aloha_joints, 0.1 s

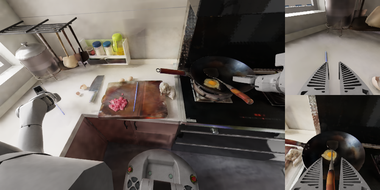R joints -84 -56 43 -137 87 -59 -21, 509 -349 257, 78 13 -61, 17 -99 0, 53. L joints 58 28 -36 -90 -42 42 25, 463 784 74, 52 63 -58, 77 -64 -1, 32. Base. Head 9 51. Camera 46 33 663, 63 15 -77, 13 -99 -9
[1.021, 0.494, -0.634, -1.564, -0.730, 0.729, 0.431, 0.27, -1.472, -0.974, 0.758, -2.391, 1.513, -1.024, -0.375, 0.44, 0.000, 0.000, 0.000, 0.152, 0.882]

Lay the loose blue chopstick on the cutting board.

[1.003, 0.476, -0.629, -1.532, -0.714, 0.692, 0.450, 0.25, -1.472, -0.974, 0.758, -2.391, 1.513, -1.024, -0.375, 0.46, 0.000, 0.000, 0.000, 0.152, 0.882]
